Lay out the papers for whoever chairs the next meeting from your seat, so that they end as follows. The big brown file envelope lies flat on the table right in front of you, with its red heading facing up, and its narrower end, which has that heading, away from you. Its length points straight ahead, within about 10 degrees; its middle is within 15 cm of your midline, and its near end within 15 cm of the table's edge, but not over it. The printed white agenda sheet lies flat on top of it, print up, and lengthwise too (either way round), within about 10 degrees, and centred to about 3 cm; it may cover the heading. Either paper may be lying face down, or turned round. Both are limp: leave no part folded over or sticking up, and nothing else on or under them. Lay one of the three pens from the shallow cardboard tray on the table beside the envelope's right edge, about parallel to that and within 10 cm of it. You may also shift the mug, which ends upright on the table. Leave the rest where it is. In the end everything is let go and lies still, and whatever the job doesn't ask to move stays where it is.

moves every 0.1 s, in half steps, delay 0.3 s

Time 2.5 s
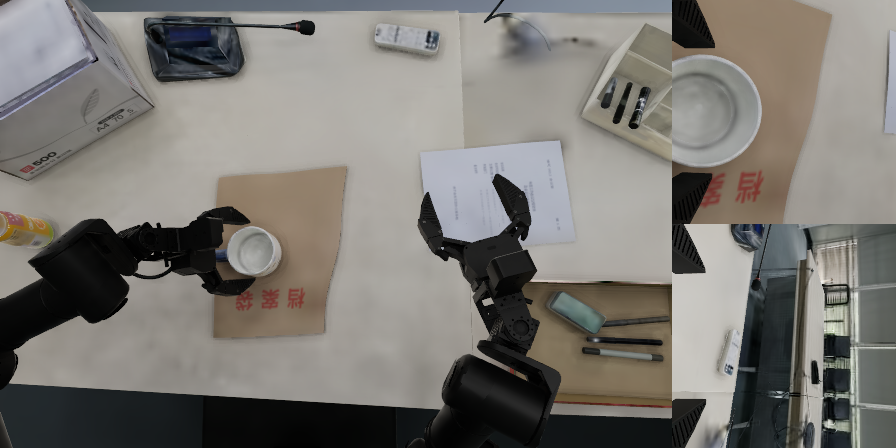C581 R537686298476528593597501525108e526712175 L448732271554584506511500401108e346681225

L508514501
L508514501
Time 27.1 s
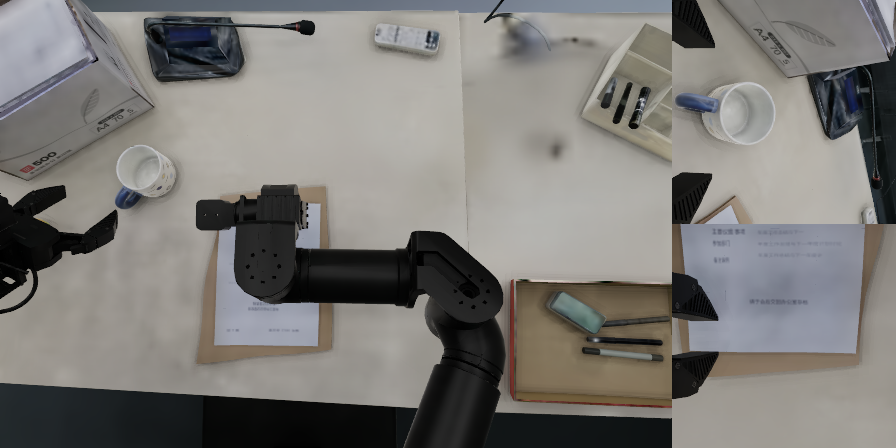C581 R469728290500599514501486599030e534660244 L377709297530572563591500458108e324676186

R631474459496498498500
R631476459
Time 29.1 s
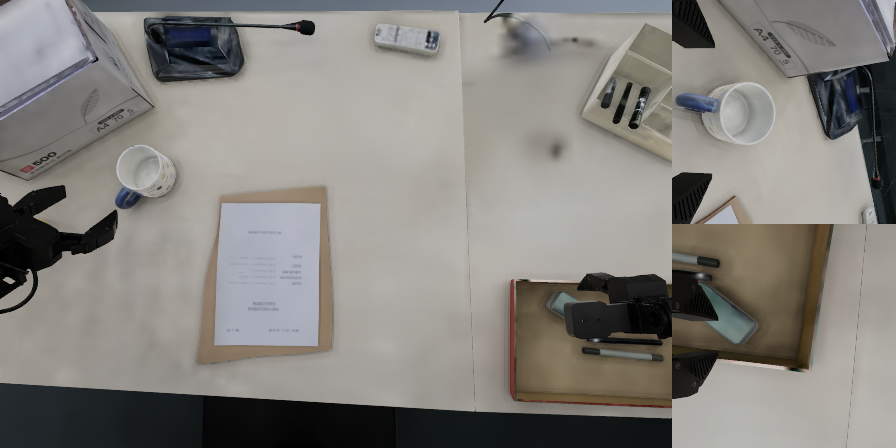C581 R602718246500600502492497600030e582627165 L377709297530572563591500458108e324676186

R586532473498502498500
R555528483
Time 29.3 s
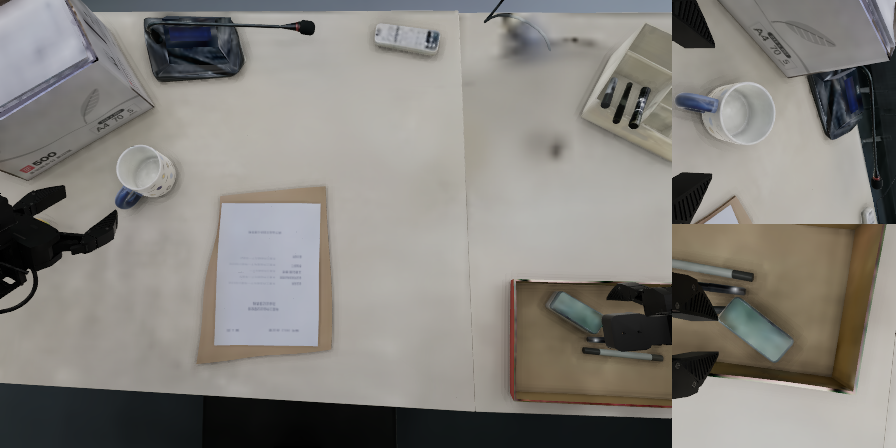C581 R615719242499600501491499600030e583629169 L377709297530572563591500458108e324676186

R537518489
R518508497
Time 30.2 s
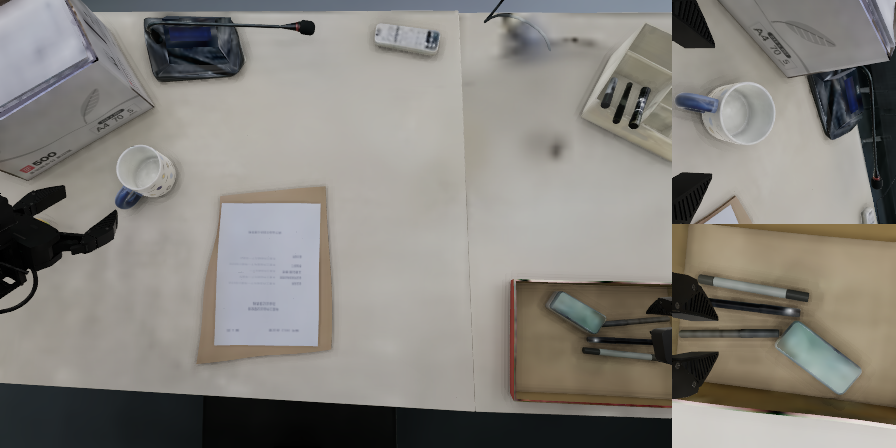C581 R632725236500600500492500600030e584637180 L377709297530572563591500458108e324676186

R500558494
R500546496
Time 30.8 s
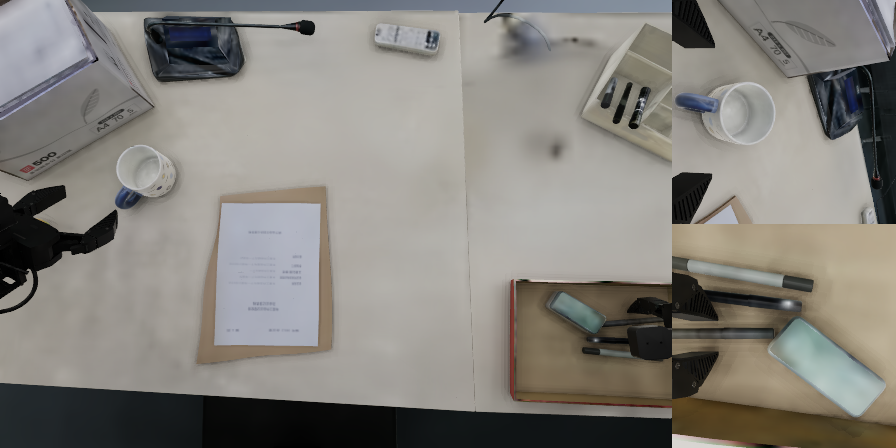C581 R632741236500600500491500600030e583644186 L377709297530572563591500458108e324676186

R498504502500498500477
R494506504500498502490
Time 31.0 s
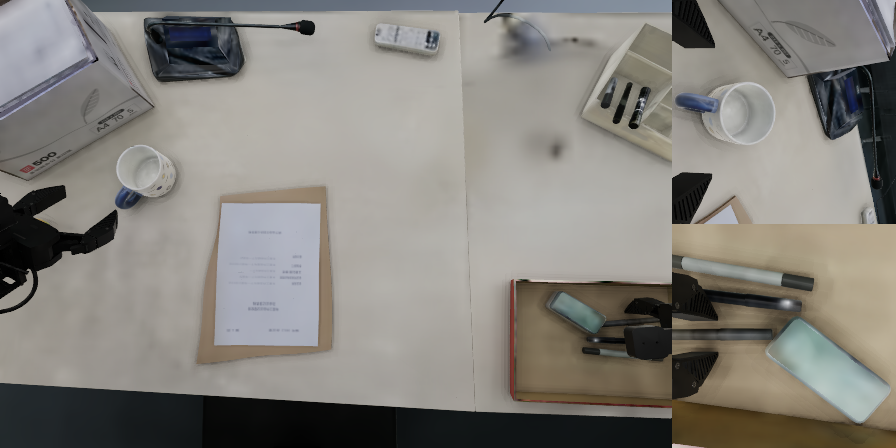C581 R632743235500600500492500600027e583644186 L377709297530572563591500458108e324676186

R494506504500500502490
R494506504500500500490
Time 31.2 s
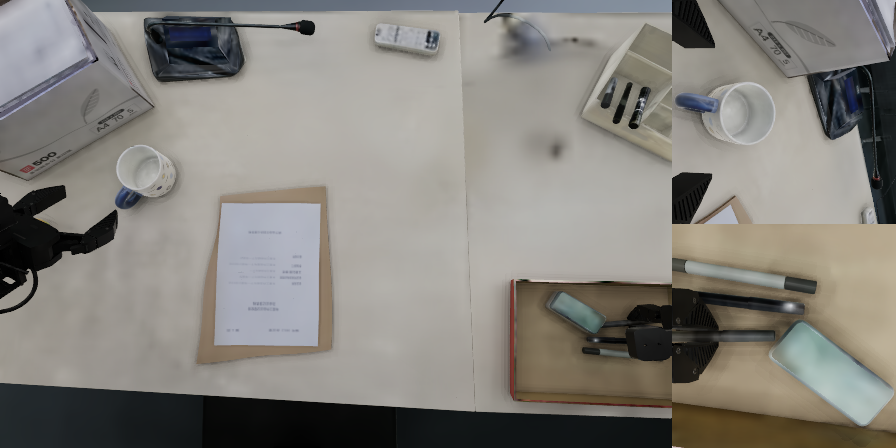C581 R633743235501600500492500600011e583644186 L377709297530572563591500458108e324676186

R494506502
R494506502
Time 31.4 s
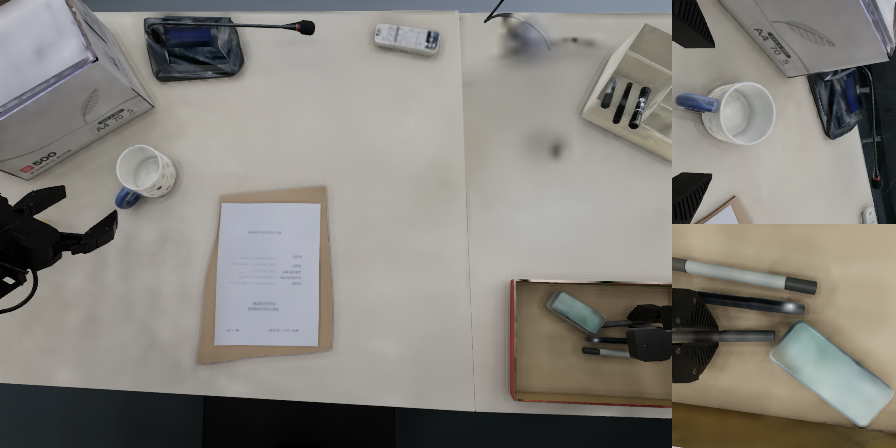C581 R633743235500600500492500600011e583645187 L377709297530572563591500458108e324676186

R494506502
R494506502
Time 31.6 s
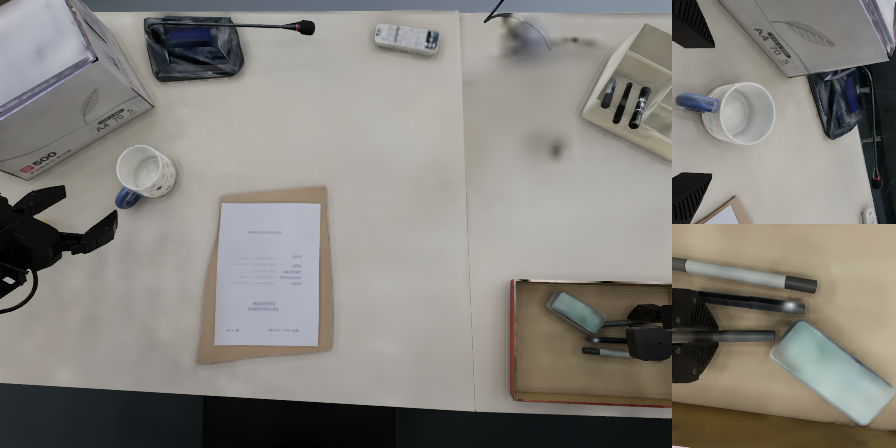C581 R633743235501600500492500600011e583645186 L377709297530572563591500458108e324676186

R494506502
R494506502
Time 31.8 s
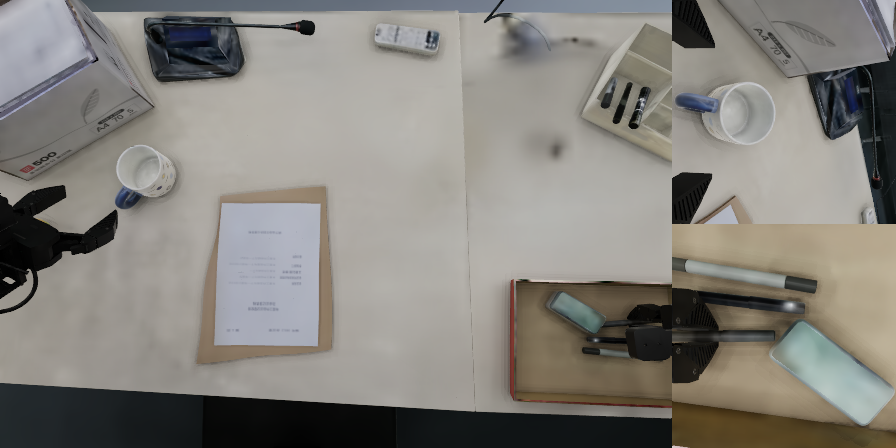C581 R633743235501600500492500600011e583644186 L377709297530572563591500458108e324676186

R494506502
R494506502
R494492502
R494478502
R492438505
R493408507502498500490
R471394514504490500490
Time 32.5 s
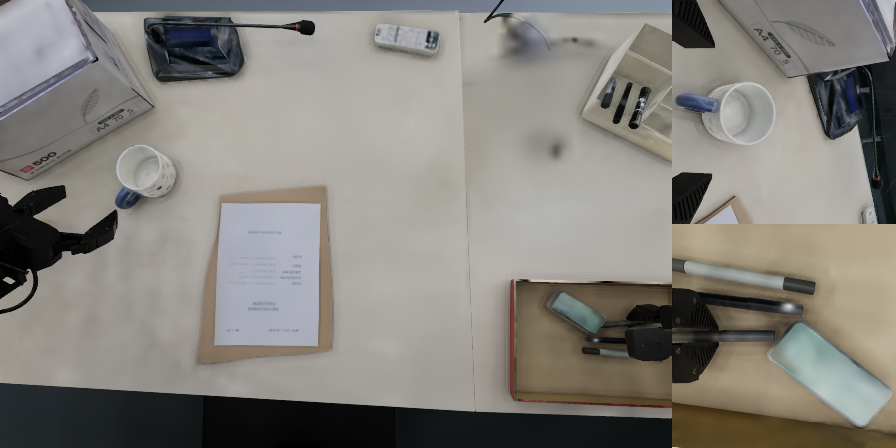C581 R632742235500600499491501600011e583643185 L377709297530572563591500458108e324676186

R450396520504484502490
R404434528504470502490
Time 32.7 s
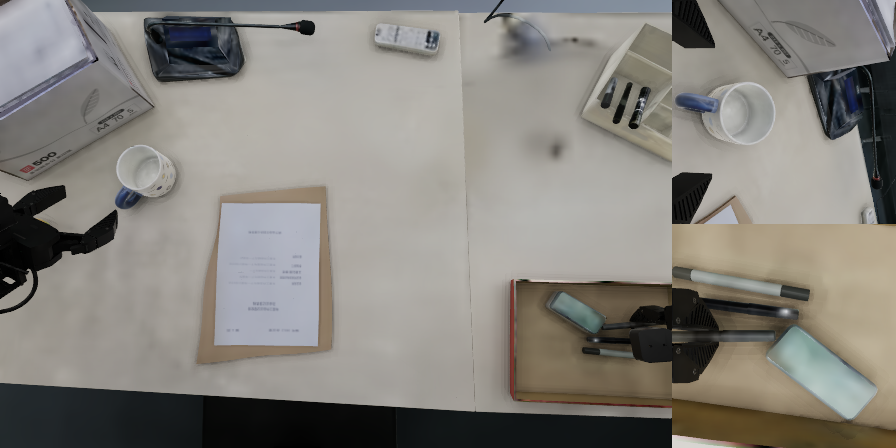C581 R632735234500600498491502600011e584640182 L377709297530572563591500458108e324676186

R372472531502458500490
R352492528500452500490
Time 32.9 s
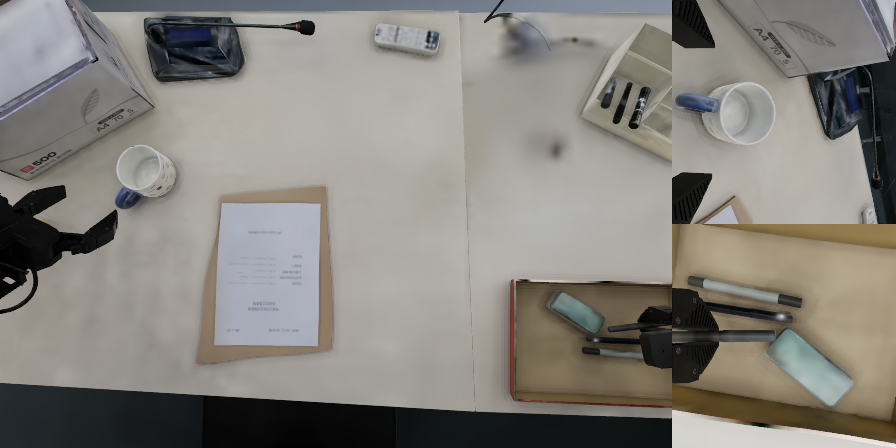C581 R628725235500600499487501599011e584634177 L377709297530572563591500458108e324676186

R354492530502454502490e493466483
R354492530502456502490e496472496
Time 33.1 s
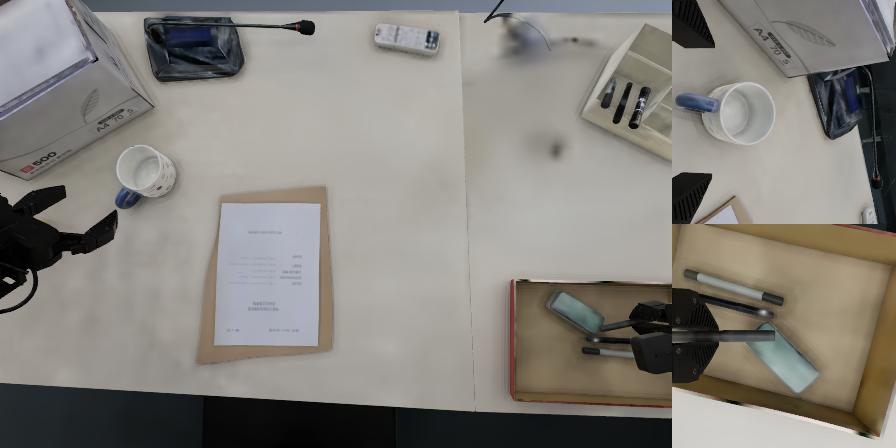C581 R618720238500600499476501597011e583630172 L377709297530572563591500458108e324676186

R357496524500456500490
R356498524500454500490
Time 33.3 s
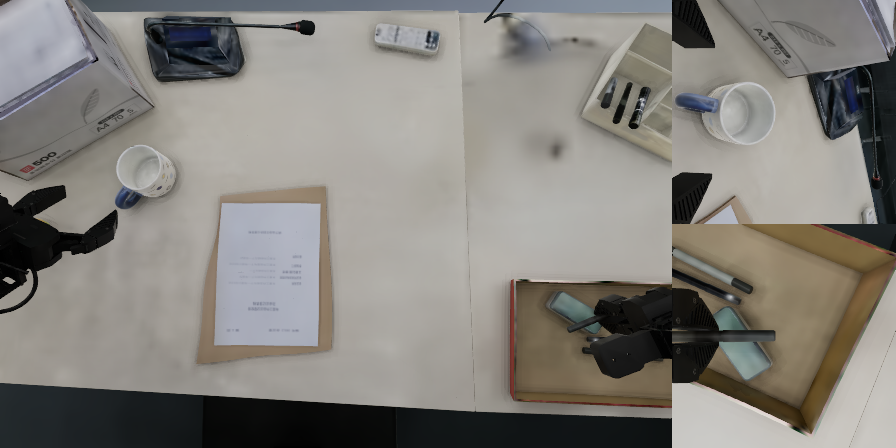C581 R603719241500600499460501592011e583627169 L377709297530572563591500458108e324676186

R356498526500454500490
R354496530502454502490
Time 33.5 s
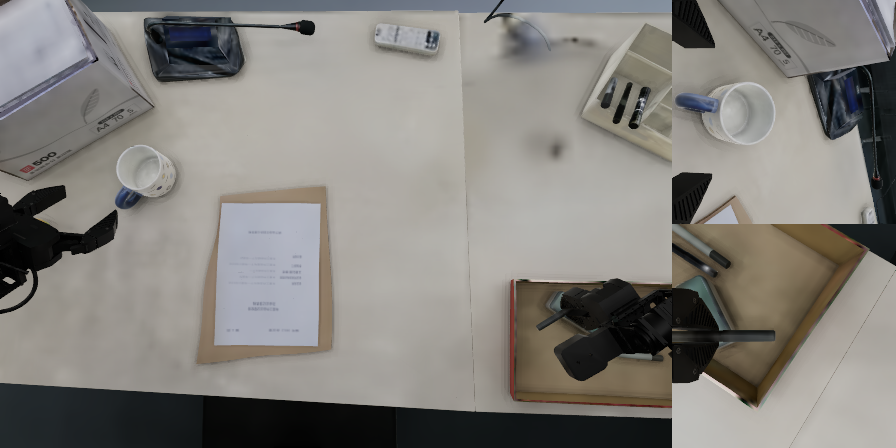C581 R588719243500600500446500584011e582625169 L377709297530572563591500458108e324676186

R354496530502454502490
R354504530502454502490
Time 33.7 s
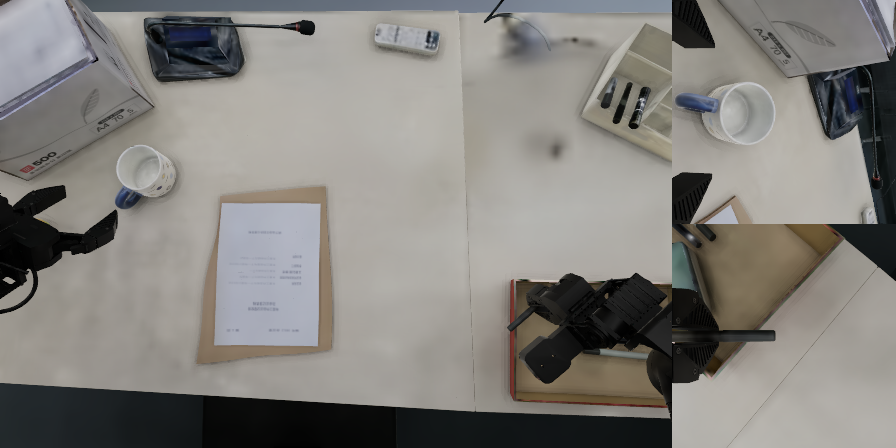C581 R574719245501600499433501574011e583625170 L377709297530572563591500458108e324676186

R354514530502454502490
R356526530502454502490
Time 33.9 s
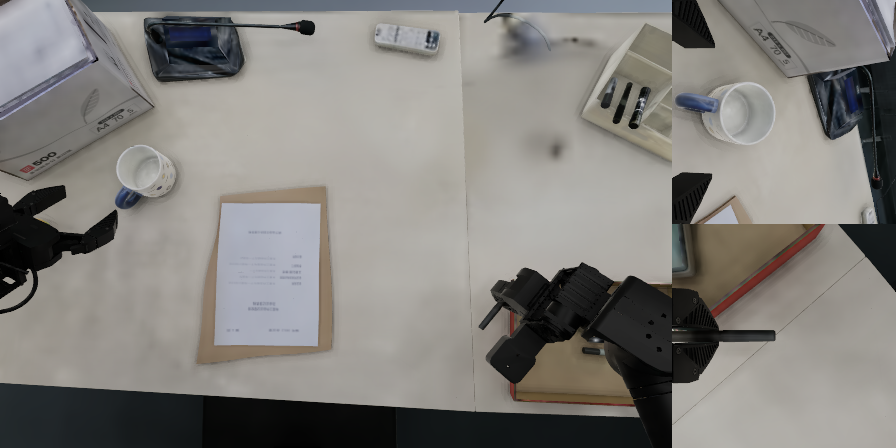C581 R560719248501600499422501563011e583629175 L377709297530572563591500458108e324676186

R356534528502454502490
R358540526500456502490
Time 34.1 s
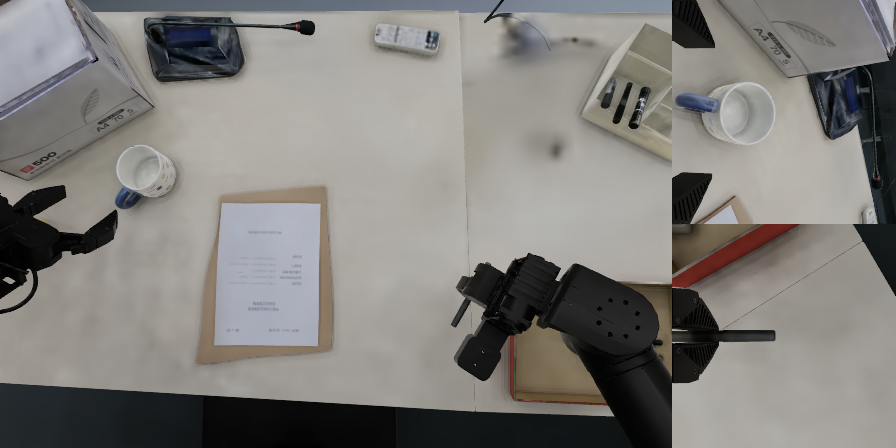C581 R546720251501600499413501549011e584635182 L377709297530572563591500458108e324676186

R356542526500456504490
R369548523500460504490e434602594
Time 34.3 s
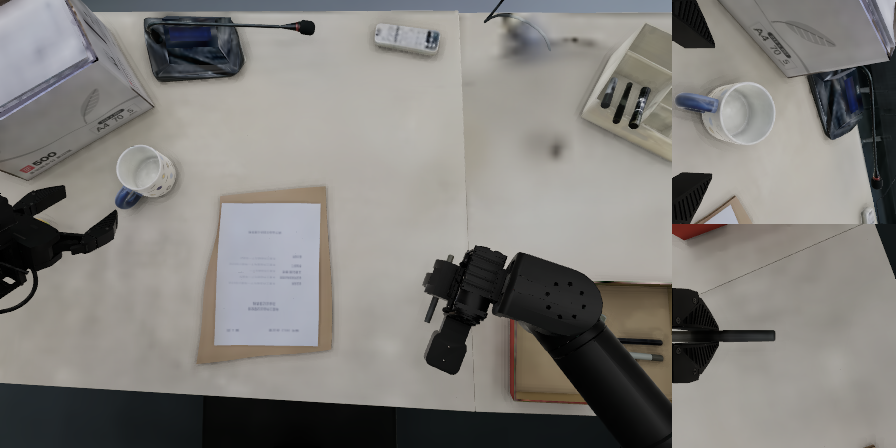C581 R532723253501600500406501534011e582643191 L377709297530572563591500458108e324676186

R381552522500464502490e427588584
R413560513498478502490
